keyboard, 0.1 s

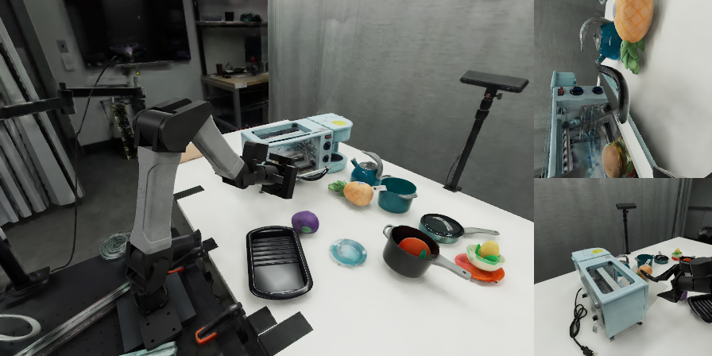R 35 435 807, 69 38 62, -21 92 -34, 74. Camera 564, -1 49 87, 100 3 0

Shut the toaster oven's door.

> a3 r3 w5 i2 q4
